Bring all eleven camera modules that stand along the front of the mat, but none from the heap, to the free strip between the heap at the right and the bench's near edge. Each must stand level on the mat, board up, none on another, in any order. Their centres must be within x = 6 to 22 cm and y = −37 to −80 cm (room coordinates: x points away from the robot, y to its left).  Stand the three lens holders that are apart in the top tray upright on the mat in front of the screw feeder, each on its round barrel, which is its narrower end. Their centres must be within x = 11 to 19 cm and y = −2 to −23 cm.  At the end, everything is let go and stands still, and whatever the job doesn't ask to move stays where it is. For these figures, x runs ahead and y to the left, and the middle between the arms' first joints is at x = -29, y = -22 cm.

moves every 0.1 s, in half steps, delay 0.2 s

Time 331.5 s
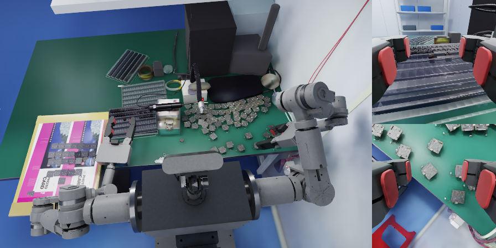C560 R609791393470590530571500570106e584655361 L397793427507502600600505493106e344745294

L500504500
L500506500
L500506500
hold
hold
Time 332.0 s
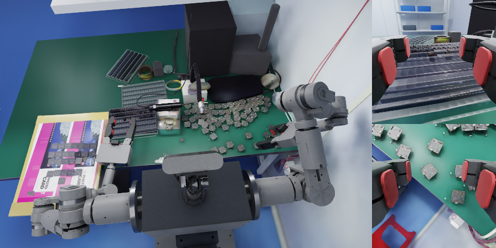C560 R609791393470590530571500570106e584655361 L397794427507503600600505493106e344746294

L500502500
L500504500
L500504500
L500504498
L500504500
L500506500
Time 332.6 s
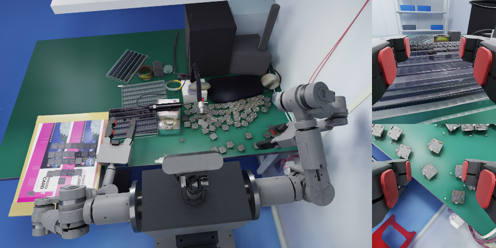C560 R609791393470590530571500570106e584655361 L397795427507503600600504493106e345746294

L500504500
L500504500
L500504500
L500504500
L500506500
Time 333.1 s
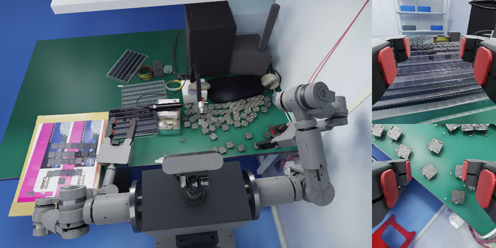C560 R608791393470590530571500570106e584655361 L397795428507502600600504493106e345746295

L500500500
L500500500
hold
hold
hold
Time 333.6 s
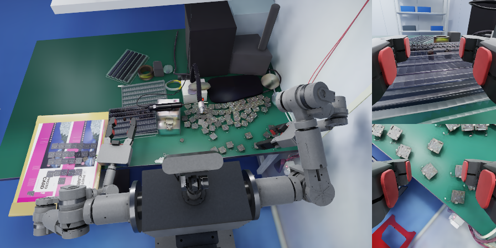C560 R608791393470590530571500570106e584655361 L397795428507502600600504493106e345746295

L500494500500500500460
L500488500500500500460
L497488508500500500484
L494490515500500500480
L497494522
L497500524
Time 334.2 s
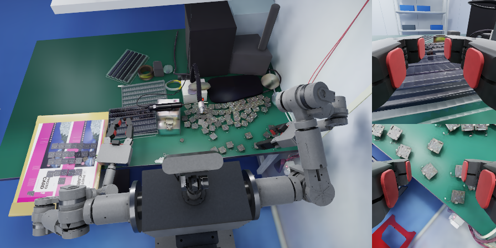C560 R608791393470590530571500570106e584655361 L398794429508503600600504492045e345746295

L498504520500500500511
L498508518
L497512512
L497514506500500500506
L502510504
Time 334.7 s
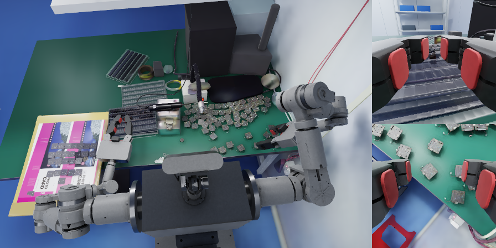C560 R608791393470590530571500570106e584655361 L397795433508502600600504492042e345746297

L500508500
L498506504498498500460
L497504510500498500460
L501504512
L500502516
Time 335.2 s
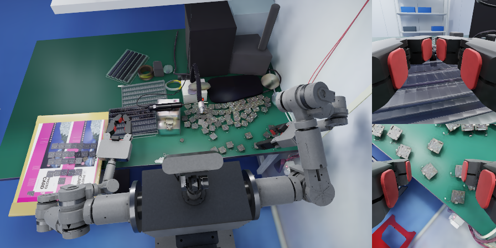C560 R608791393470590530571500570106e584655361 L396795436506501600600505494002e346747299

L499502512
L499500506
L500496504
L500490502
L500482500
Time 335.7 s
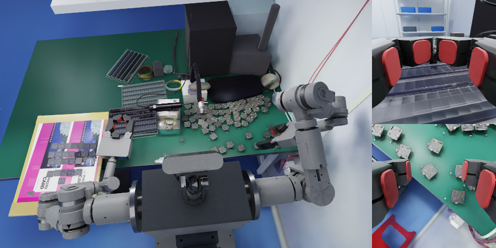C560 R608791393470590530571500570106e584655361 L396795438507501600600505493002e347746300

L500474500
L498470500
L498466500
L498464496
L501464494
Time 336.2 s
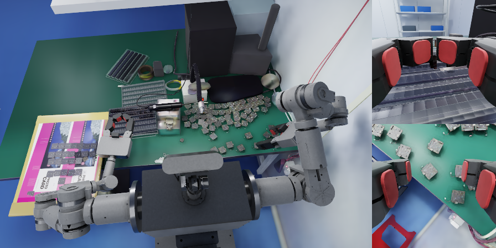C560 R608791393470590530571500570106e584655361 L397789437507502600600505493002e344744299

L498482498
L498496500
hold
hold
hold
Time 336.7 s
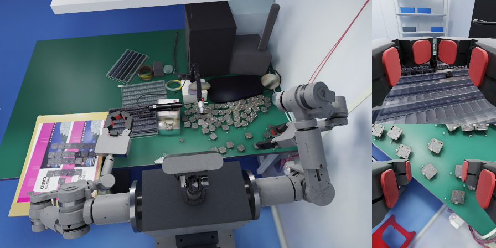C560 R608791393470590530571500570106e584655361 L397784437507502600600505493002e342742297

L503500490
L509498479
L508498485
L508500485
L511500477
L511500473
L509500475
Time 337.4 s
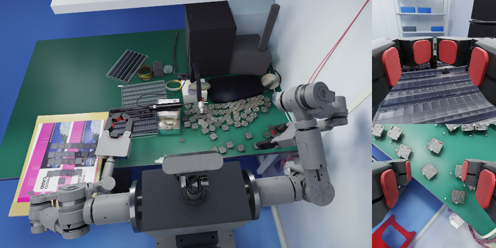C560 R608791393470590530571500570106e584655361 L399785432507503600600504493002e342742296

L506498487
L506498485
L509500477e499506478
L511500475e499506476
L513502473
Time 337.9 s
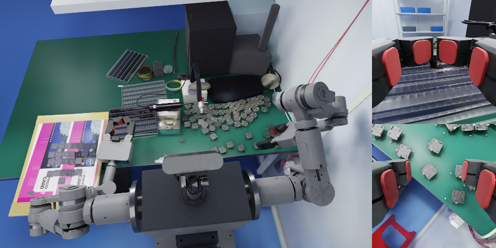C560 R608791393470590530571500570106e584655361 L401785426507503600600505493002e342743293

L511498477
L509500477
L511500475500502502499
L511500475
L511498475e503508476
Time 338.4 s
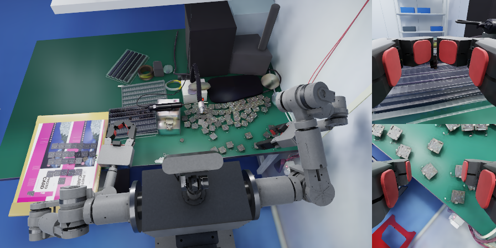C560 R608791393470590530571500570106e584655361 L405785420508503600600505492002e343745289

L509500477e505510474
L511500477
L511500475
L511498475
L511498475
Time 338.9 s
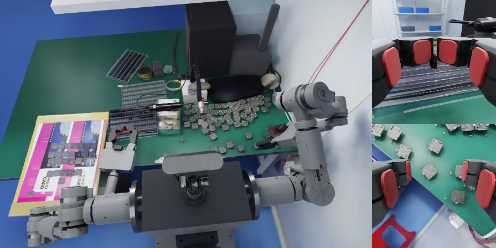C560 R608791393470590530571500570106e584655361 L407785414508503600600506492002e343746285

L509500477
L509502477e507510475
L511502475e509510471
L513502475
L511504475
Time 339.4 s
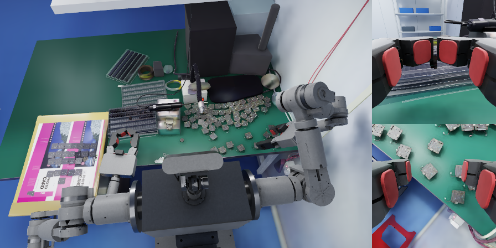C560 R608791393470590530571500570106e584655361 L409785407507503600600506492002e344748281

L509502477
L509506479
L511510479
L511510477e513512473
L511510477e511510471
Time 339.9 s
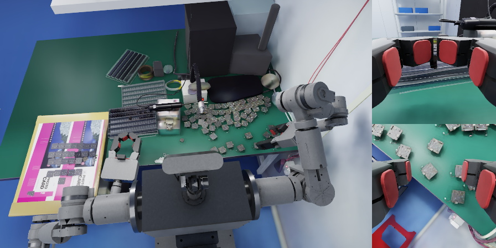C560 R608791393470590530571500570106e584655361 L413786401508503600600506492002e346750277

L509510479
L508514481
L508518483
L508518483
L506518483
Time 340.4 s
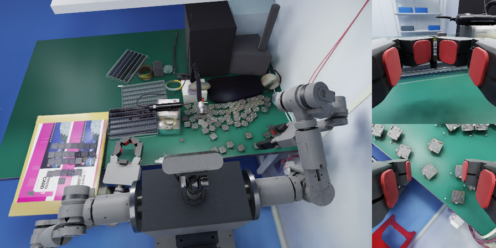C560 R608791393470590530571500570106e584655361 L415790396508503600600506492002e349753273

L506516483
L506518485e512508481
L506520487e514510482
L508522487
L508522487
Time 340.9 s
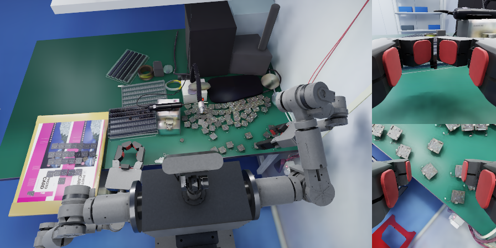C560 R608791393470590530571500570106e584655361 L417796391508503600600506492002e353756270

L506520487
L503522492
L500524498
L500526500
L500518500
